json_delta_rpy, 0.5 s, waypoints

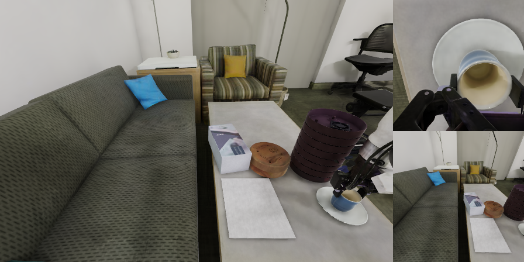R 491 -61 65, 1 -1 -100, 31 95 0, 64. Camera 264 472 547, 82 -13 -55, -17 -98 -3

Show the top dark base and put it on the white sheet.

{"arm": {"position": {"x": -1.1, "y": -0.2, "z": -0.5}, "rotation": {"roll": 0.0, "pitch": 0.0, "yaw": -0.5}, "grip": 0.85}}
